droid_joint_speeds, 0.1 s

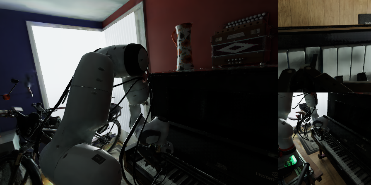R joints 8 23 6 -142 40 160 -14, 424 129 1, -8 24 -97, 19 96 23, 88. Camera -103 -340 597, 71 68 -17, 68 -73 -10

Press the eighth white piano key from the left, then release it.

[0.02, -0.05, -0.02, -0.01, -0.03, -0.03, 0.03, 0.00]
